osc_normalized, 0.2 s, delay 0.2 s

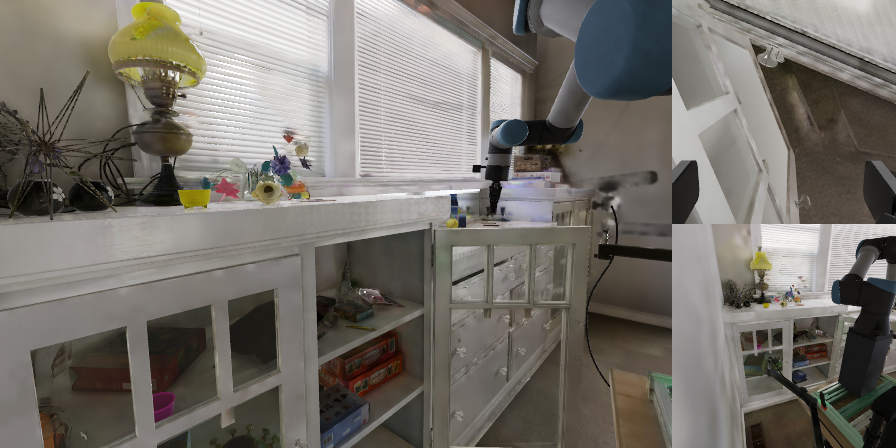R 448 -666 328, 8 2 -100, 21 -98 0, 85. Camera 193 554 421, 61 -79 -11, -79 -61 -2

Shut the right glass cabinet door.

[0.003, 0.000, -0.064, 0.000, 0.000, 0.000, -1.00]
